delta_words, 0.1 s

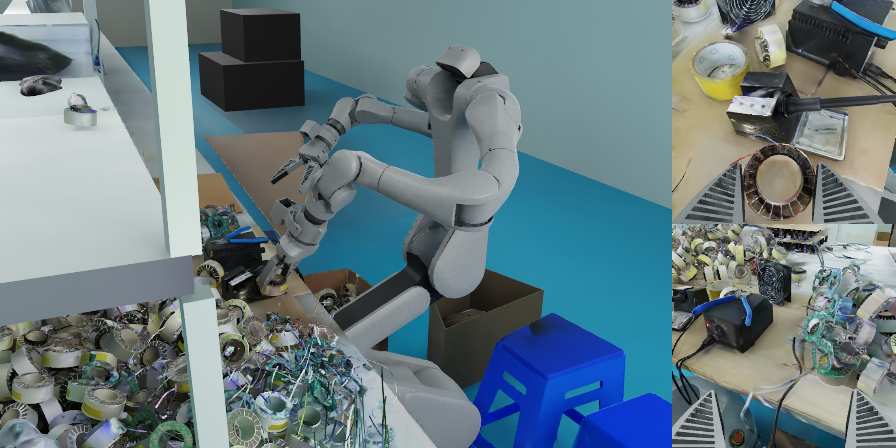R -151 664 2170, -57 57 -59, -72 0 70, 119. L -152 736 1624, -43 82 38, 66 0 75, 66. Camera 816, 0 34 94, 100 0 0

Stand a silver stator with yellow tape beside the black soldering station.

R right 0 close 1 L right 2 up 17 away 2 tipaway 0 close 16
